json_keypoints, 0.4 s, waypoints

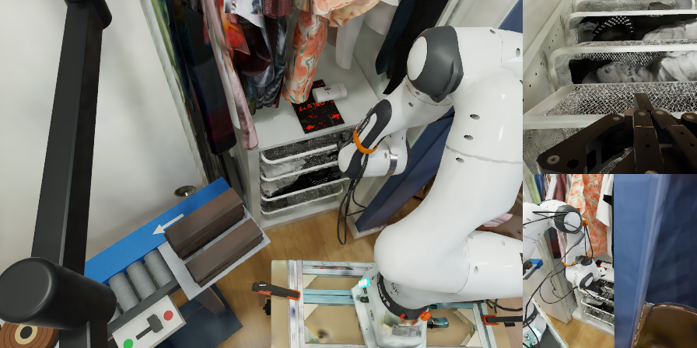R 37 -495 -68, 12 -33 -94, 96 29 2, 0. Camera 322 146 968, 1 -45 -89, -100 -2 0
{"arm": {"points": [22.0, -455.7, 43.9, 27.1, -498.0, -68.7, 46.2, -492.3, -68.2]}}

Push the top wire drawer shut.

{"arm": {"points": [25.1, -479.8, 40.0, 29.6, -524.5, -71.7, 48.9, -518.3, -71.5]}}
